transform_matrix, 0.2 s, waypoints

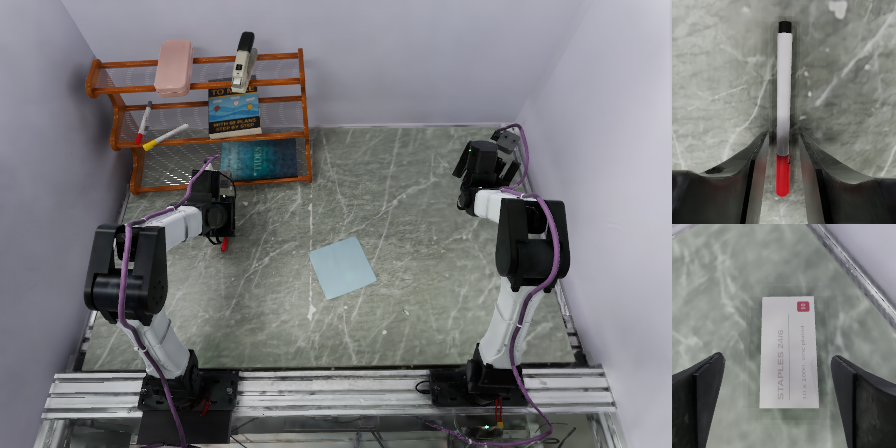R 531 -403 78, 76 -50 -42, -55 -84 0, 83. L 394 277 21, 53 -1 -85, -2 -100 0, 28. Camera -135 4 952, 50 -1 -86, -1 -100 1
right matrix: 0.352 -0.548 0.759 0.531 -0.235 -0.836 -0.495 -0.403 0.906 -0.004 -0.423 0.078; gripper: 0.083
left matrix: 0.849 -0.023 0.527 0.394 -0.021 -1.000 -0.009 0.277 0.527 -0.004 -0.850 0.021; gripper: 0.028

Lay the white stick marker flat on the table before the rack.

left matrix: 0.838 -0.020 0.546 0.399 -0.017 -1.000 -0.010 0.277 0.546 -0.001 -0.838 0.025
